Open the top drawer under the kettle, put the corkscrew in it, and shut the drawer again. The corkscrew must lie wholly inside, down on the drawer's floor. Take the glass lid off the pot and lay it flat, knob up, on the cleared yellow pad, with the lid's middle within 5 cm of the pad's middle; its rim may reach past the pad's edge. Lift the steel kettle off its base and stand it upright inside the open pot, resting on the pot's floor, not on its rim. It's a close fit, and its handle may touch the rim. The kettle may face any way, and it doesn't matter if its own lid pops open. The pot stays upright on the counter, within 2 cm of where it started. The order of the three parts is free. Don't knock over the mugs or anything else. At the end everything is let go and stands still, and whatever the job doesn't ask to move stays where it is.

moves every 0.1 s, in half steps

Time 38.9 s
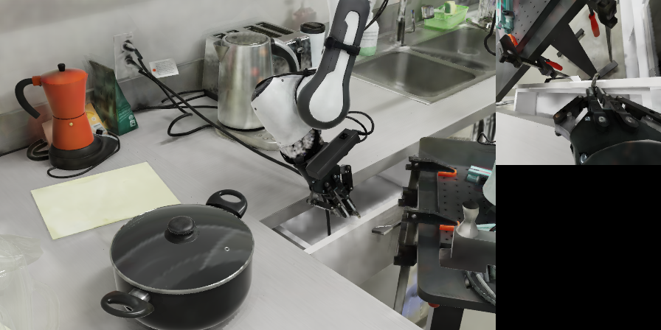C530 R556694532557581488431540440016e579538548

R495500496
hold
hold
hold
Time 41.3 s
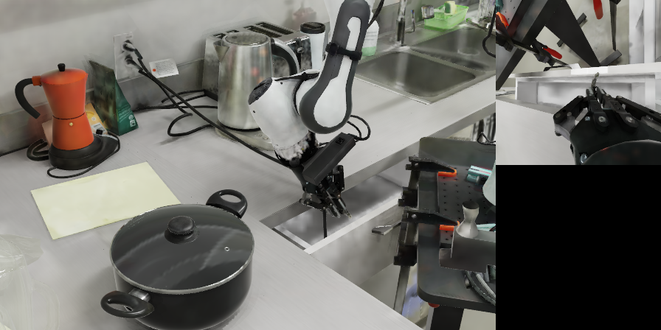C530 R551697538553585498432542440016e577539546

R472536522537480529490
R477530520536478531490
R477522520538478532490
R476514522538480532490
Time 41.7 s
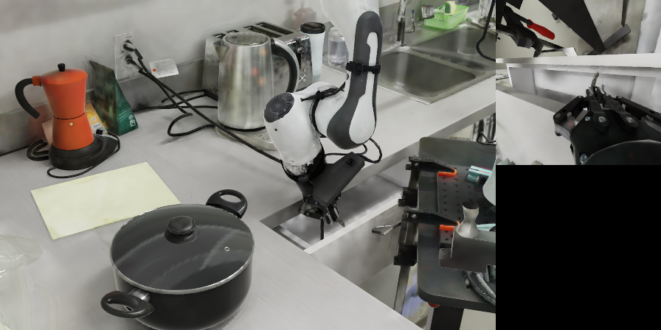C530 R547704542537590522433543440016e570539537

R478520518534480534490
R480528515531482537490
R484542510520486536490
R488556503510490534490
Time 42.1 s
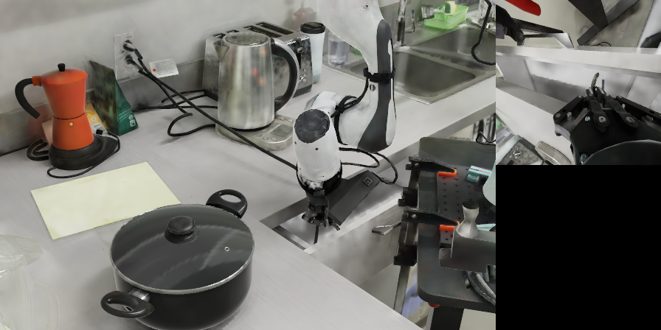C530 R545708543517591539431539439016e565541528

R491570500495496529490
R490578497486500524490
R489582499479502521490
R489578499477502515490
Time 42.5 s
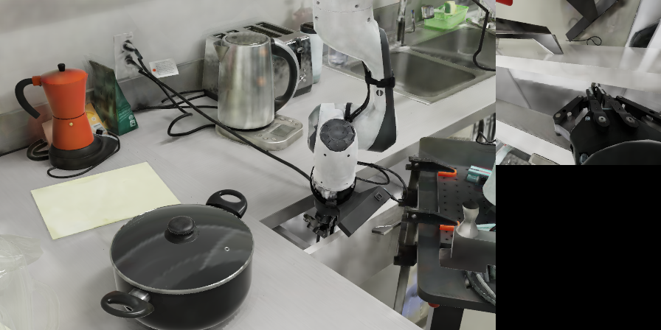C530 R546716542504594534428526436016e562547528

R491568500477504511490
R489560499478504509490
R488552497480502508490
R487546496482502509490
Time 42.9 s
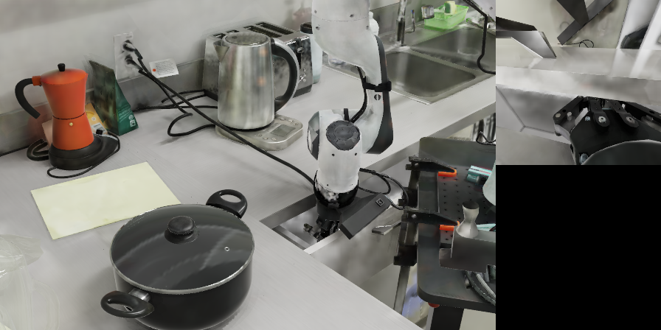C530 R546723542500597525426517435016e562554536

R489538495486502506490
R489536495486502506490
R492534494486500506490
R492534494486500506490
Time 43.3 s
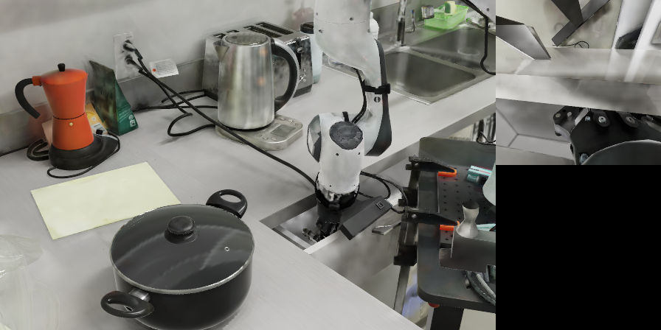C530 R545726542497598520425511434016e564557542

R494534495487502505490
R494530495488502503490
R494524495490502502490e509528527
R493520497e506522519
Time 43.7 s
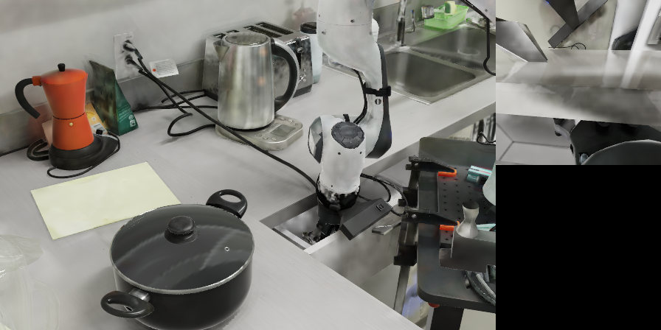C530 R545728542495599516424507435016e566560546

R495516497
R494516499
R496516500
R496514500
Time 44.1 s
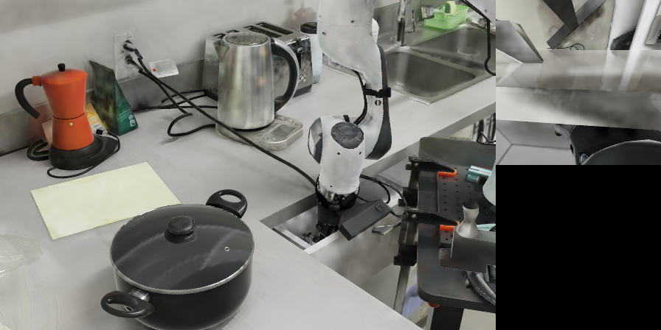C530 R545729541495599515424506435016e566561547

R497512501
R499506502
hold
hold
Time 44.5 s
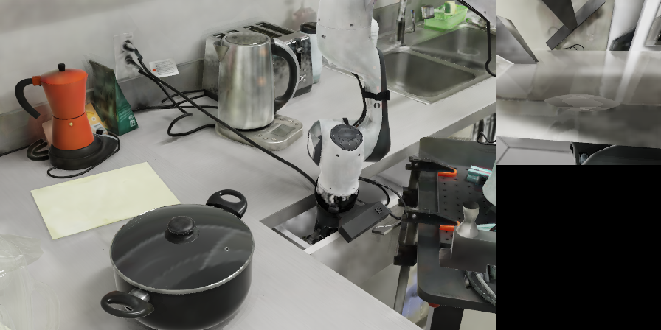C530 R544730541495599514424505435016e566562548

hold
hold
hold
R499498502502500501519
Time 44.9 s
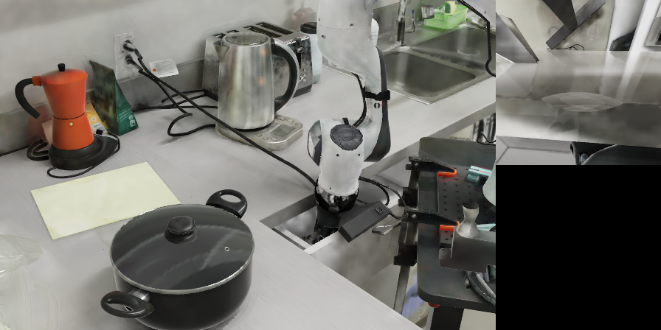C530 R544730541495599513425505435016e566562548

R499498502502500501519
R499498502502500501519
R499498502503500499510
hold
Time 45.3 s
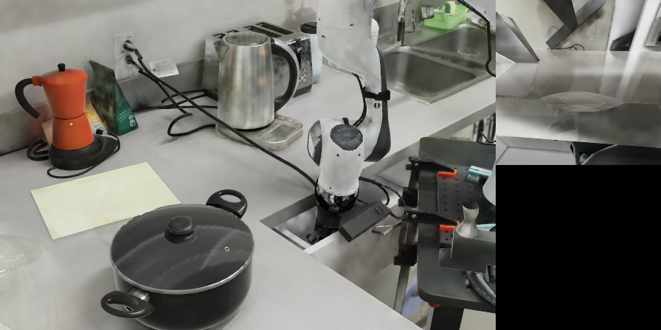C530 R544730541495599513425505434035e566562548

hold
hold
hold
hold
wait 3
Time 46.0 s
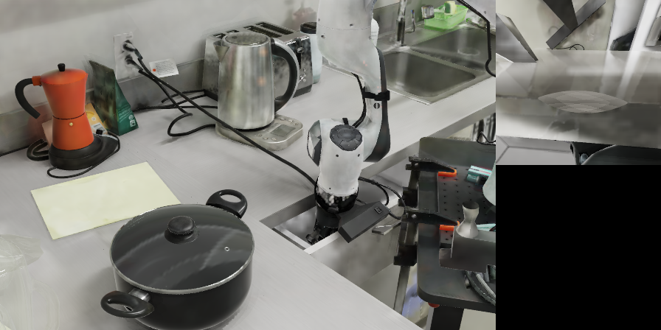C530 R544730541495599514425506435034e566562547

R500476504507500495500
R500456504513500491500
R498426504518498486500
R495400502519498483500
